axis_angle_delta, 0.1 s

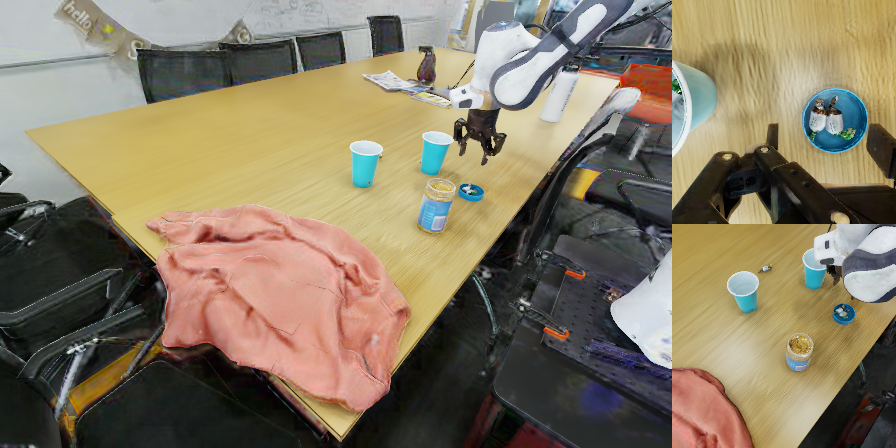R 470 -271 113, -2 -23 -97, -98 18 -2, 67. Camera 252 697 533, 46 -65 -60, -79 -61 5

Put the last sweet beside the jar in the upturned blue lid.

position: -1.4 0.9 0.6; rotation: 0.73 0.63 -0.24 2.0; gripper: 8.7
